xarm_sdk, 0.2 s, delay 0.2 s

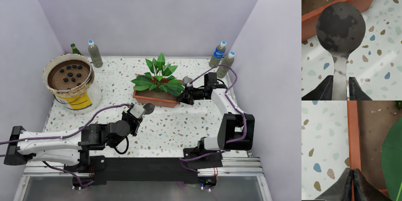R 266 -190 146, 24 89 -38, 97 -26 1, 0. L 129 12 233, 71 -62 -32, -67 -74 -4, 12. Camera -204 10 951, 50 -6 -86, -8 -100 2
right.set_servo_cartesian([265.5, -189.6, 145.5, 179.0, -67.5, 76.1])
right.set_gripper_position(0)
left.set_servo_cartesian([128.7, 12.2, 232.8, -172.1, -71.0, -49.6])
left.set_gripper_position(118)

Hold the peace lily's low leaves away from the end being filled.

right.set_servo_cartesian([286.2, -190.3, 132.4, 182.4, -69.5, 74.1])
left.set_servo_cartesian([127.4, 71.3, 276.0, -179.2, -71.9, -36.2])
left.set_gripper_position(5)
